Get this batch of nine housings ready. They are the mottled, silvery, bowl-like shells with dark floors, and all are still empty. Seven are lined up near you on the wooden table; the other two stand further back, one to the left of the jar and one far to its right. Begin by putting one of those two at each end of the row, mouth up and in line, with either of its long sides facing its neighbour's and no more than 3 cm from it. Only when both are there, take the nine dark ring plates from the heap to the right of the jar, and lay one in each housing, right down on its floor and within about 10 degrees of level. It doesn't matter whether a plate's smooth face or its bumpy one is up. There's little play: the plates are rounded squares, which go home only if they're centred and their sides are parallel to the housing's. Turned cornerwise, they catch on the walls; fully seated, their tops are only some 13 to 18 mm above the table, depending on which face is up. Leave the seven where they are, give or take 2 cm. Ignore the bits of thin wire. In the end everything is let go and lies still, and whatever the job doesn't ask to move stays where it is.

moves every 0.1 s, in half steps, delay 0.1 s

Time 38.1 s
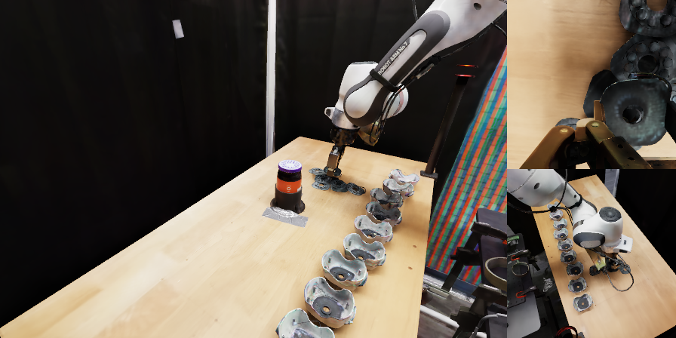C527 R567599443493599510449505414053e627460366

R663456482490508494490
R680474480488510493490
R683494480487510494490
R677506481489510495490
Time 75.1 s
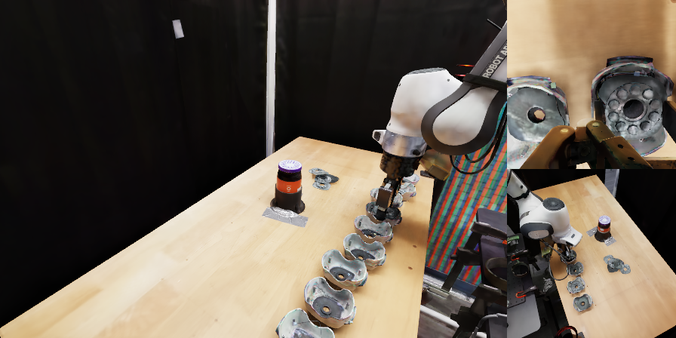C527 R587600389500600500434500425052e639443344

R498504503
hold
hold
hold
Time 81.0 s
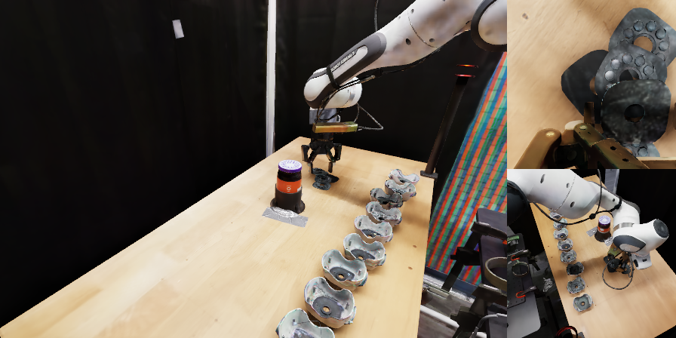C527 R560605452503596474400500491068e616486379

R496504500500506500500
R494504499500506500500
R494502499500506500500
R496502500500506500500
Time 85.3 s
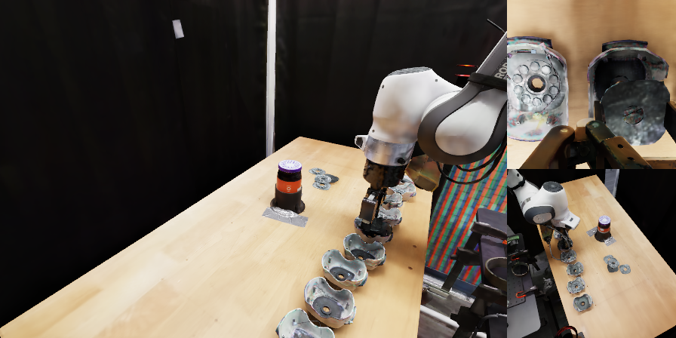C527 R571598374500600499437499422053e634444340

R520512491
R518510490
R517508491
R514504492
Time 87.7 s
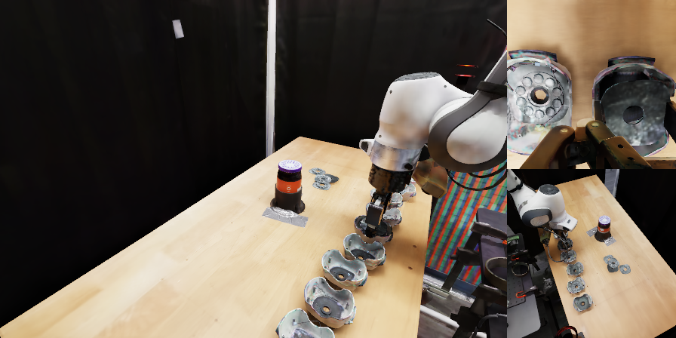C527 R574600373500600500439500420053e634444340

hold
hold
R500500500498500499515
R500500500498500499515
R500500500498500499515
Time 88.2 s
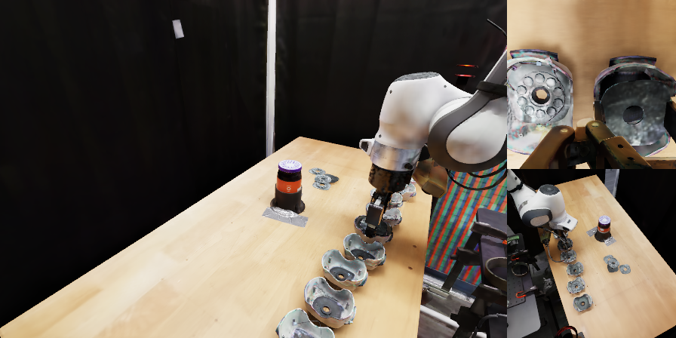C527 R574600373500600500440500420057e634444340

R500500500500500500507
R499480502500506500500
R498460503500510500500
R495442539500528500500
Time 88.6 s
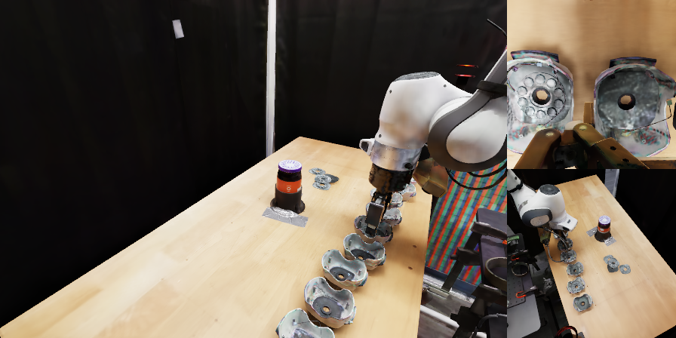C527 R574600373501600500439500421068e635444339

R489430573500544500500
R481446624502558501500
R477468661502568501500
R474492683500574500500
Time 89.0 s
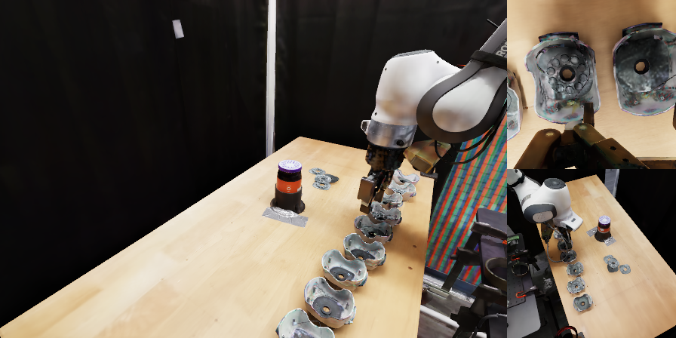C527 R573590385500600500425500434068e639442340

R468510691499578497500
R457522694498578496500
R447530692498578496500
R440532684499574497500
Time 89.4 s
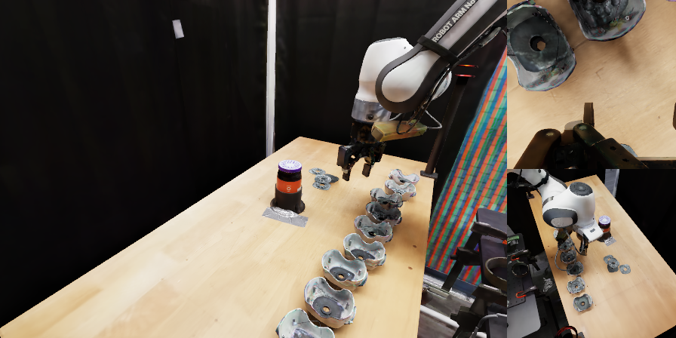C527 R572586412499600500406499467068e635446347

R440534676500570496500
R444534651500560496500
R446532628499552497500
R454532596499540497500
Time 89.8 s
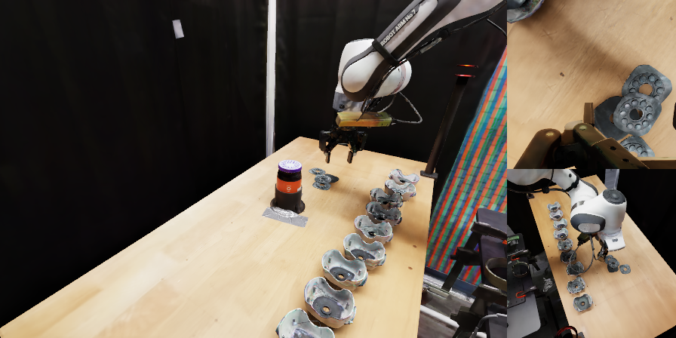C527 R567586437499600500400499499068e626455356

R460528569498530499500
R470526542498520499500
R475524522498514499500
R481522512498510499500
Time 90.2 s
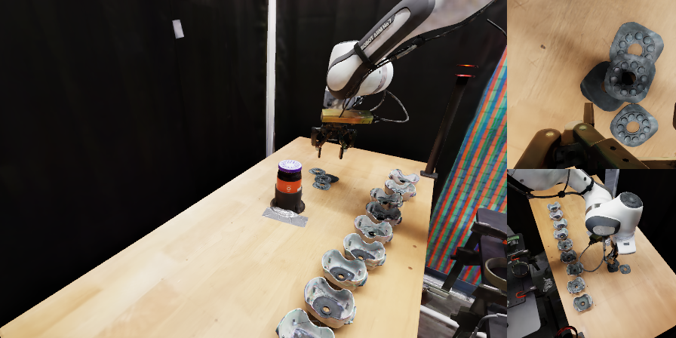C527 R564588447500600500401500512068e621461361

R482520506498508499500
R485520505498506499500
R486520503
R488520504
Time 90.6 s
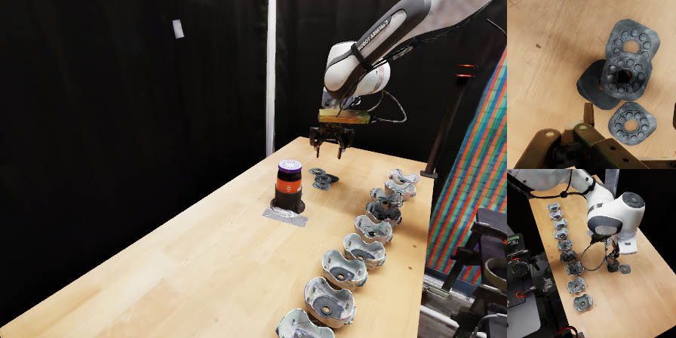C527 R563588447500600500401500514068e620462362

R492514502
R495508501
hold
R498496499
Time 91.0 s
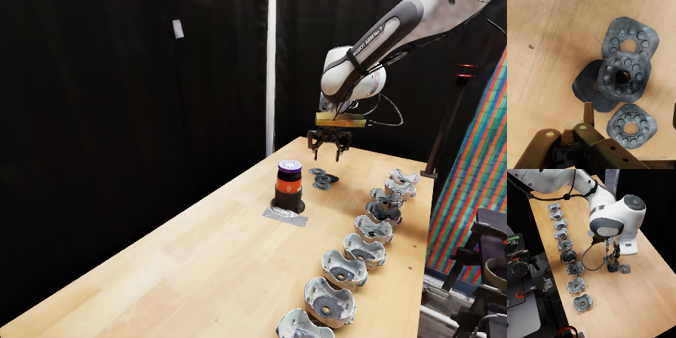C527 R562591448501600499401501515068e619465363

R499494497
R500496496
R502498497
R503498495
R503498495
R503498495
R503498495
R502498497
R502514492500510500500
R500530488500522500500
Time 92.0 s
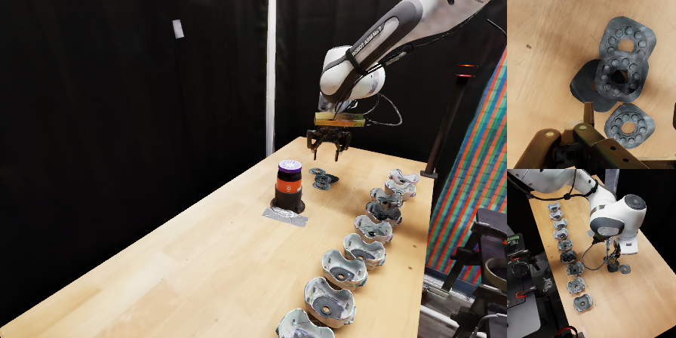C527 R561591448500600499401500516068e618465363

R499554486500536500500
R497574486503546499500
R498578496505536499500
R497572505507522500500
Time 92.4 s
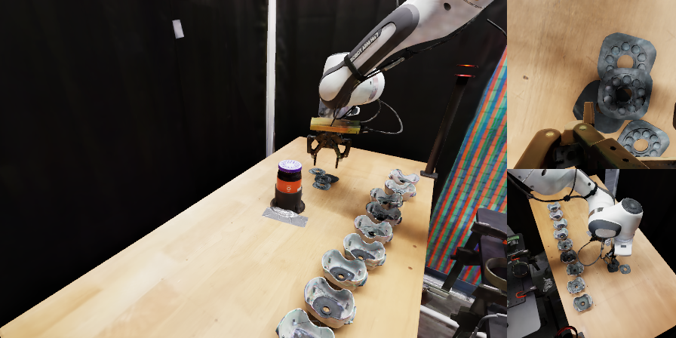C527 R561596444500600497405501532068e617466363

R500556512507510500500
R500542516506504501500
R498530515
R495524516
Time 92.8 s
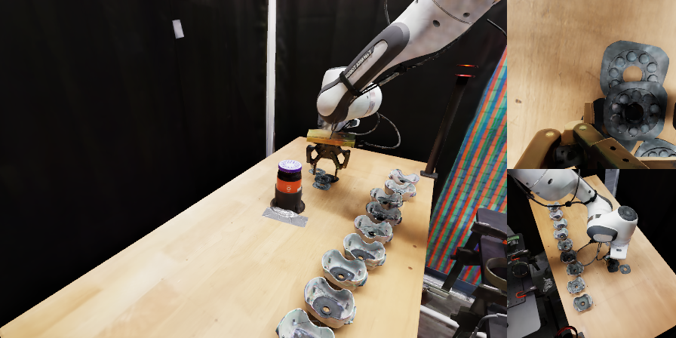C527 R561604443501600498408502539068e614470364

R495520516
R493518515
R493516515
R493514515
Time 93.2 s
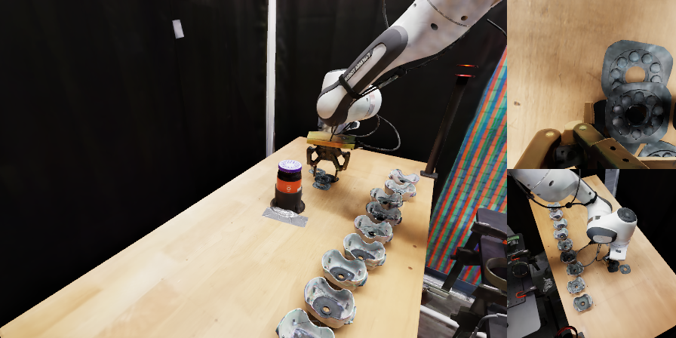C527 R562605443501600498408502539068e613471364

R493514515
R493512515
R493512512
R495508509
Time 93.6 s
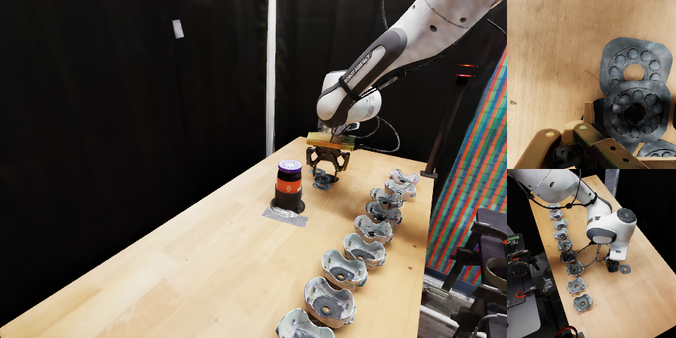C527 R562606444500600499408501539068e613471364

R496504507
R497500505
R498498503
hold
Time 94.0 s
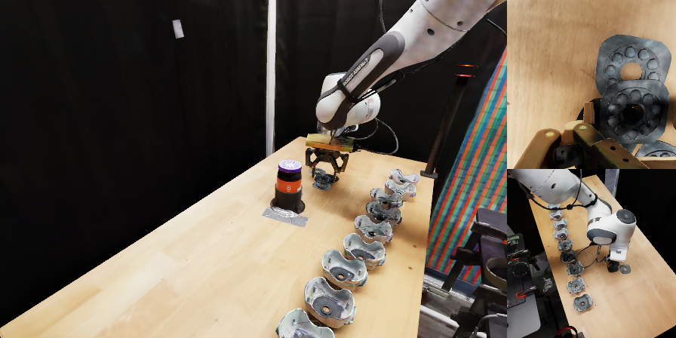C527 R561607445500600500408500539068e613472364

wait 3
R501502498
R501506498
R501506498
R501504498
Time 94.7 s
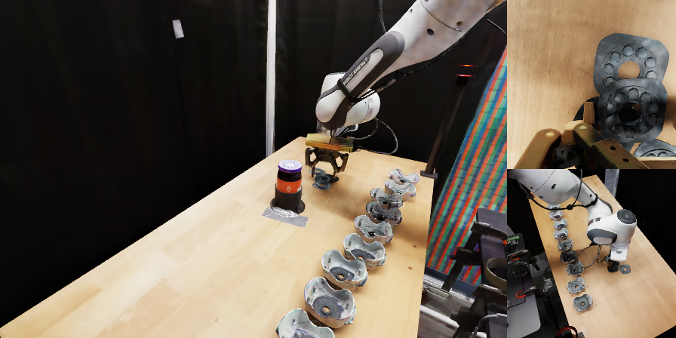C527 R561607445500600500408500539068e613473365

R500502500498500499472
R500502500500502500472
R500500500500502500474
R502506497499500497484
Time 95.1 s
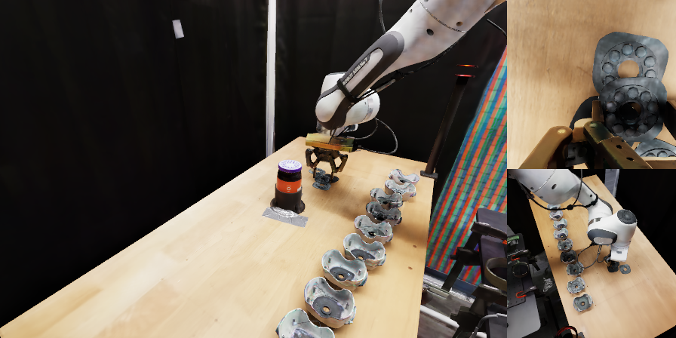C527 R561607446500600500408500539054e613473365

R503506495499500497487
R503506495499500497487
R503490495499500497487
R503474495
R503440490499486497490
R504406486499472497490
R516390439501454498490
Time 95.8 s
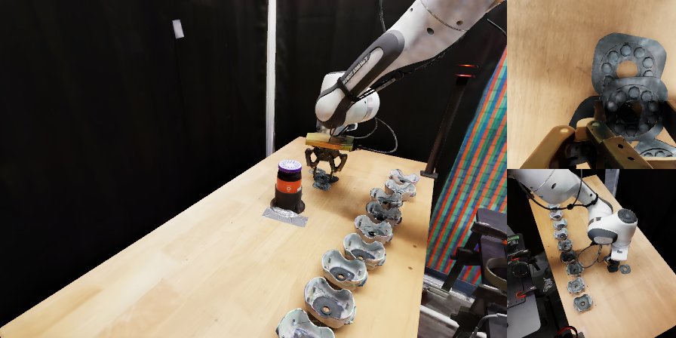C527 R560606445500600500407500536053e613471364

R529386394501440498490
R546406343499432497490
R554424311498428499490
R551444297500426500490
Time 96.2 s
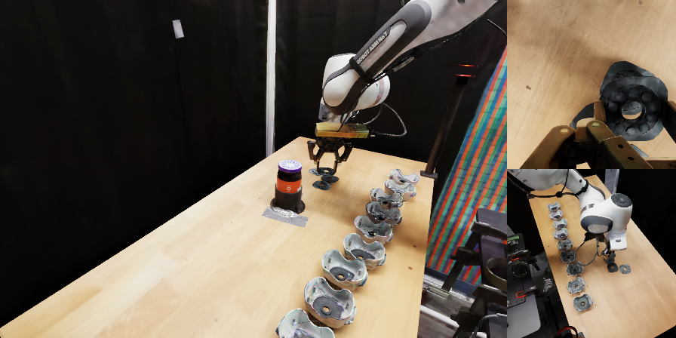C527 R560594434501600499400501508053e619461357

R548458293501424503490
R537470296502424504490
R528478299502424504490
R517488307504424505490
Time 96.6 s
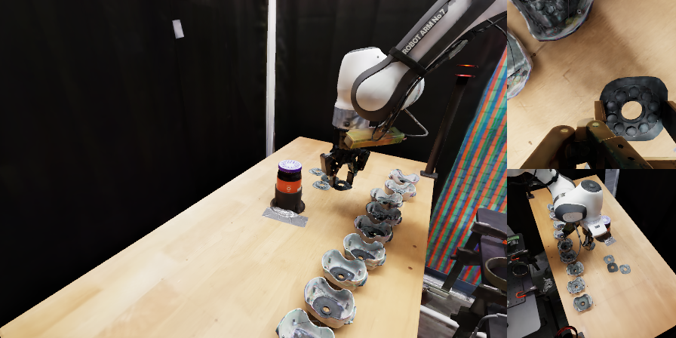C527 R563591404502600498404501471053e628449346

R506498312504424505490
R500504327504428505490
R496506341504430505490
R495506369504440505490
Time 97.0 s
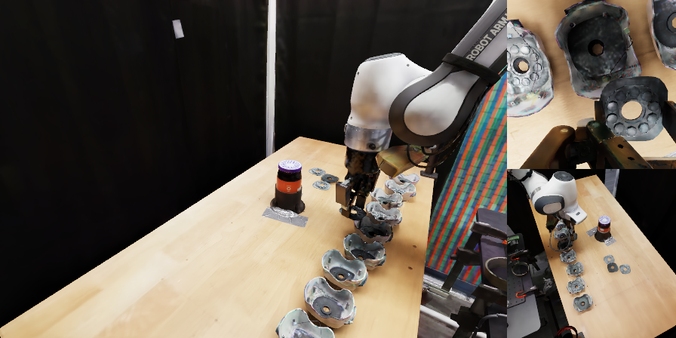C527 R561593375502600498422501438052e632445339

R497504393504448505490
R503508429504464505490
R506514455504474505490
R511516478504486505490
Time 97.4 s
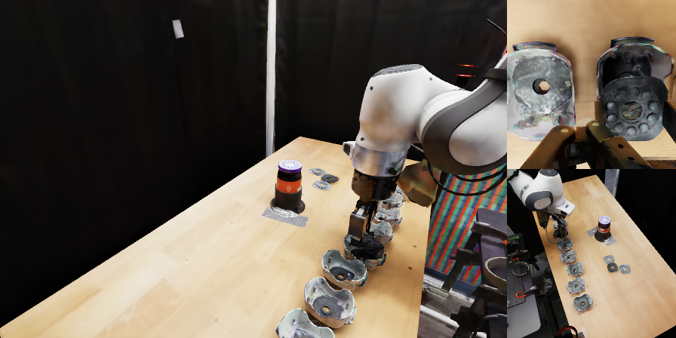C527 R559596358502600498439500421052e631445335

R510520492502490504490
R510516499503494502490
R509512501
R506508501
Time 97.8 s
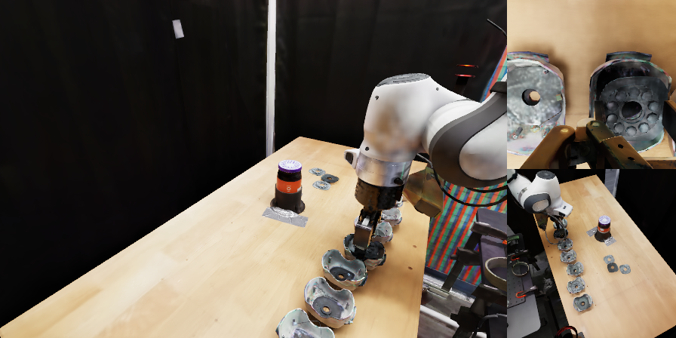C527 R560600356502600499442500418052e629446334

R506504501
R504500500502496504490
R504496500502496504490
R503496502
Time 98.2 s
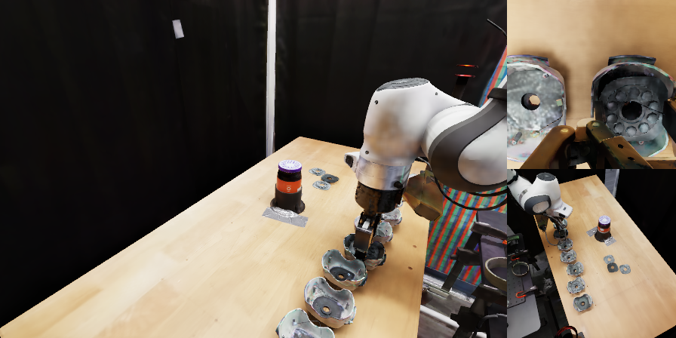C527 R561601356502600499442500418052e628446335

R503494502
R503494502
R504494500
R504494500
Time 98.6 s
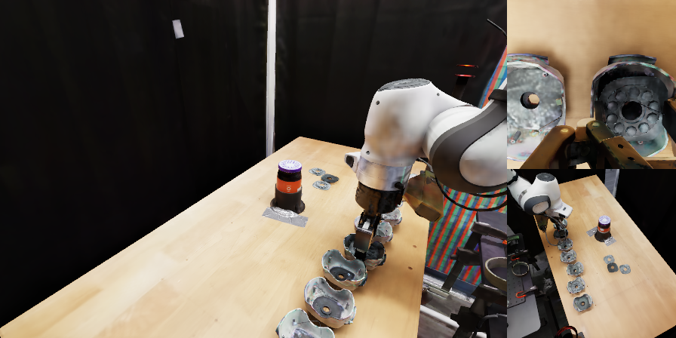C527 R561601356501600499443500418052e628446335

R504492500
R502492501
R502492501
R502494501
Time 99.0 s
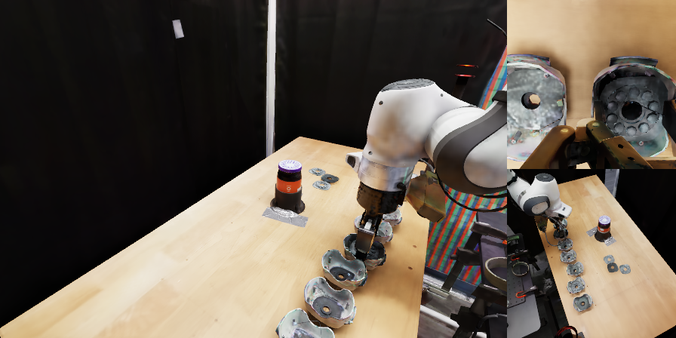C527 R561601356501600500444500417052e629446335

R502496501
hold
hold
hold
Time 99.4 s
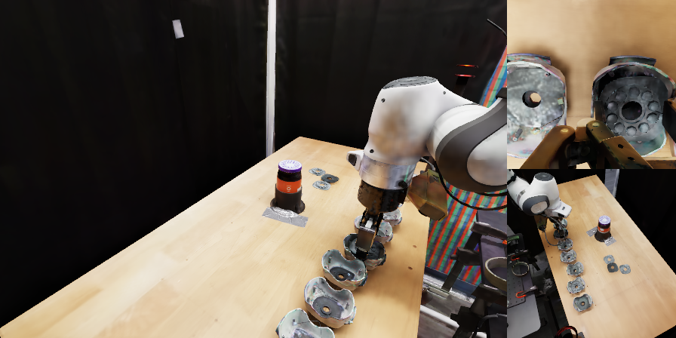C527 R561600356500600500444500417052e629446334

hold
R501502503
R502502504
R502502504
hold
hold
hold
hold
hold
R499502497
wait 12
R498500499500502500515
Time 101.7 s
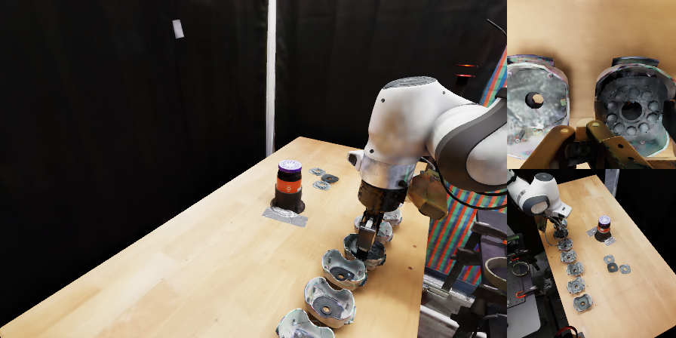C527 R562600356501600500444500417052e630446334

R498500499500502500515
R497498501500502500515
R497498501500500500508
R497482501
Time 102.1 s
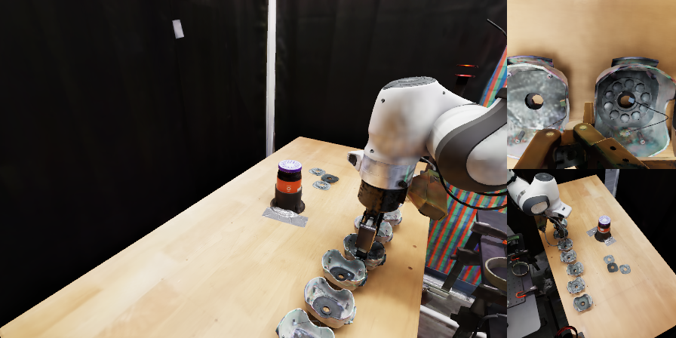C527 R562600356501600500443500418068e630445334

R497466501
R502446527
R510426553
R521436604
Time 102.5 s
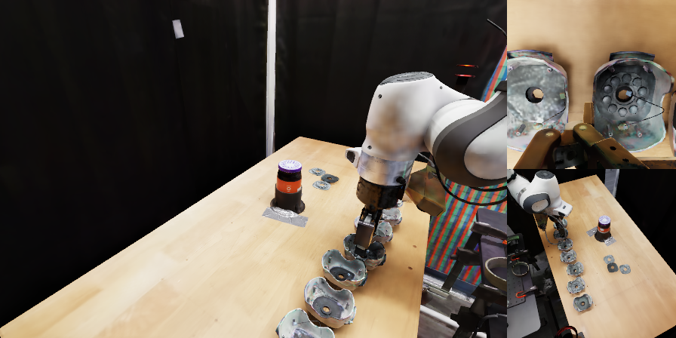C527 R561598357501600500443500418068e631445335

R530454644
R537474670
R538490677
R530498675
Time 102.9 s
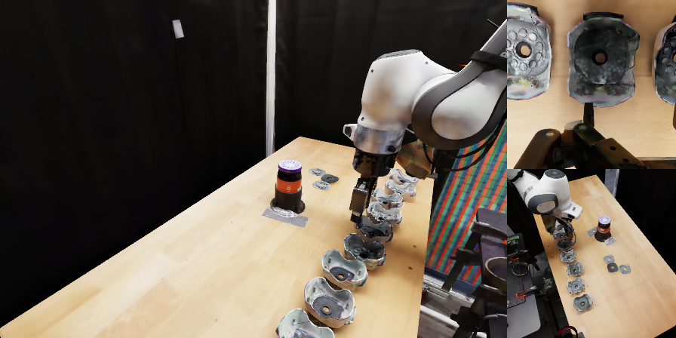C527 R564591377501600501442501418068e636443338

R519504670
R510508669
R501510672
R495512675
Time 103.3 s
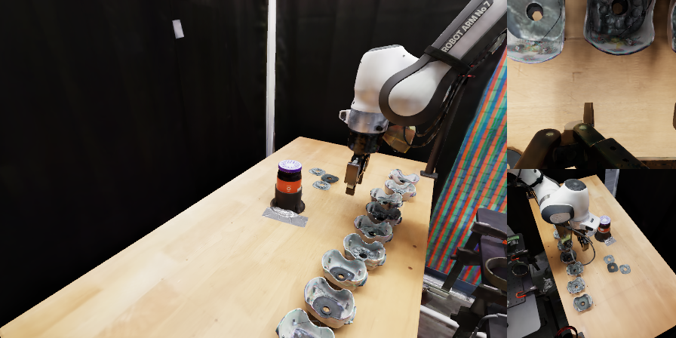C527 R569590403501600501442501418068e634446346

R489512676
R485512664
R481514652
R479514628
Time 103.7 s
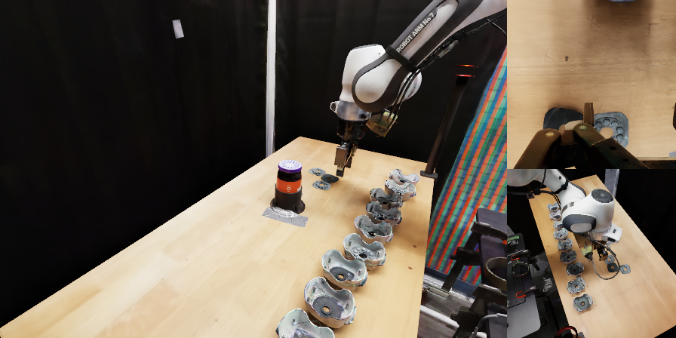C527 R570590428502600501442502418068e629452356

R479512609
R482510580
R484508561
R487506537
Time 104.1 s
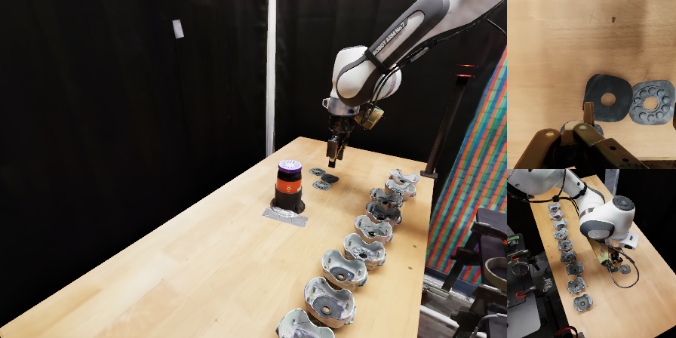C527 R568591443502600501442502418068e626459363

R489504522
R491502511
R494502506497498505500
R497500505497498505500
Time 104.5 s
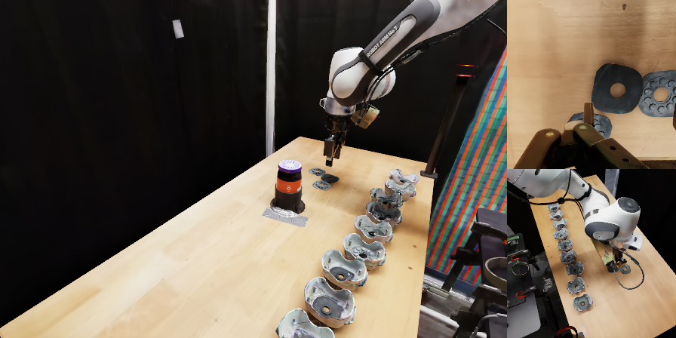C527 R567591446503600501442502418068e624461365

R497500505
R499500506
R500500504
hold
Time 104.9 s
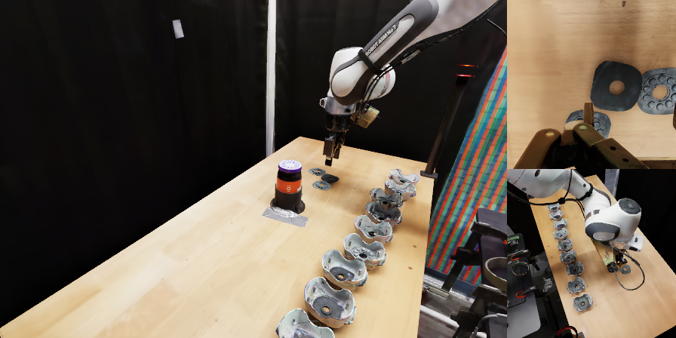C527 R567591446501600500443500418068e624461365

hold
hold
hold
R498510499500464500500
R500520500500426500500
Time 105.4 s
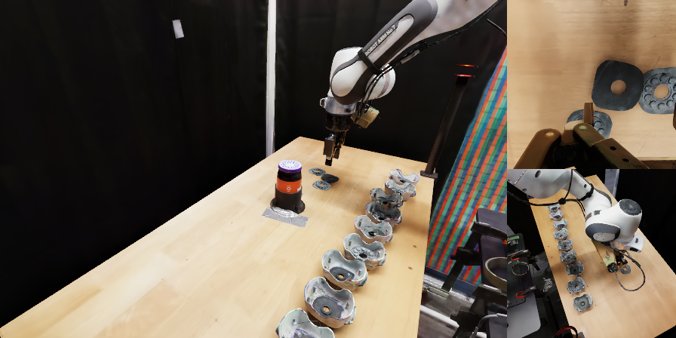C527 R567592447500600499445500417068e625462366

R501528503502398501500
R505534508503384499500
R504534512504378500500
R502536513506374501500
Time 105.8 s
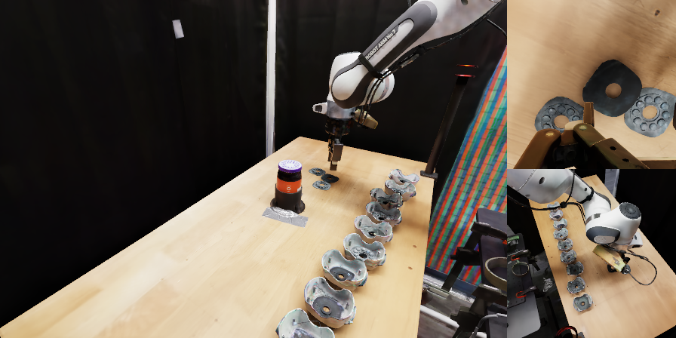C527 R567595445500600497491497400068e626463369

R499536513506372501500
R497536512505372503500
R496538514505402503500
R494540513505434503500
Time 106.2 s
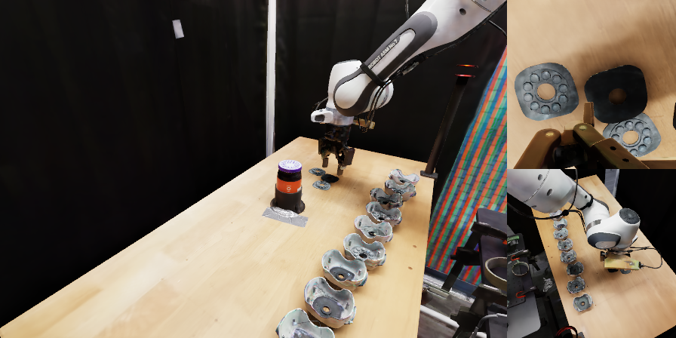C527 R568600446501600497552497415068e628465374

R494538513506464501500
R494534510506480501500
R492526509508490502500
R492520509508494502500
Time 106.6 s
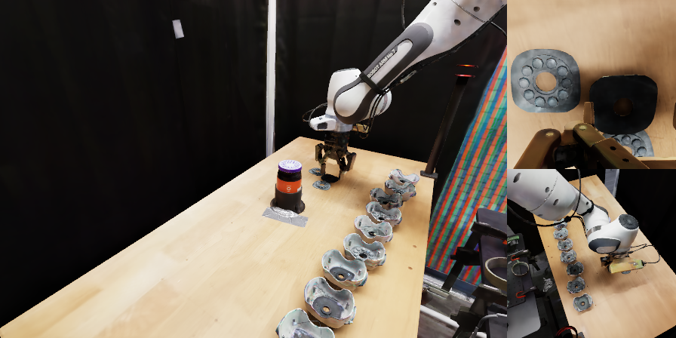C527 R568606446501600497568497427068e628468377

R495514509506496501500
R495510509506496501500
R495506509506496501500
R495502509506496501500
